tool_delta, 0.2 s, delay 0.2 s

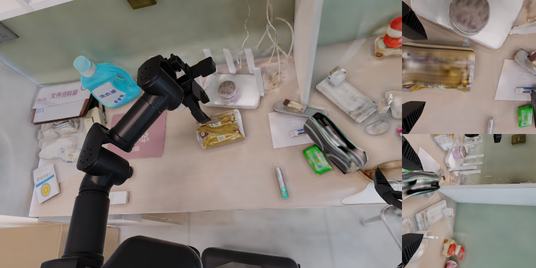R 258 718 186, -28 27 92, 96 -1 29, 94. L -222 825 420, 30 92 -26, 13 -30 -94, 92. Camera 939, -27 89 37, 96 29 0

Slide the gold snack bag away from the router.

L504496501500500499501
